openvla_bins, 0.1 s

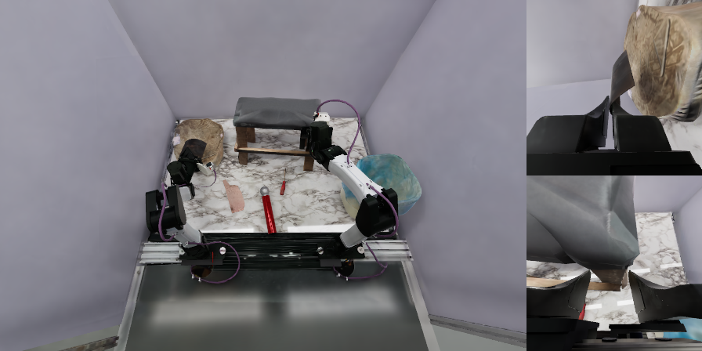R 227 -164 941, 7 -53 84, 100 1 -7, 77. L -355 -119 990, 16 -81 57, 0 58 82, 4. Camera 978, -1 -46 -89

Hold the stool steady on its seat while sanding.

128 128 128 128 128 128 128 135 129 123 129 129 128 0
